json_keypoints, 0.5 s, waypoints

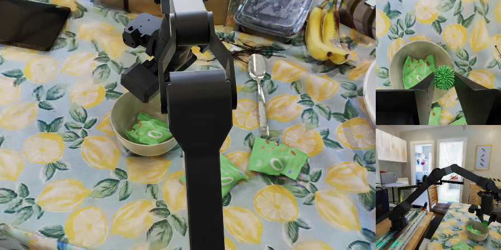R 477 140 113, 12 23 -97, 86 -51 -1, 24. Camera -202 4 860, 62 8 -78, 14 -99 0
{"arm": {"points": [462.2, 113.1, 228.6, 457.7, 151.5, 112.9, 495.9, 129.0, 112.4]}}

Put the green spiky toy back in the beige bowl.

{"arm": {"points": [435.2, 160.1, 218.7, 426.0, 193.0, 102.0, 461.2, 176.4, 101.0]}}
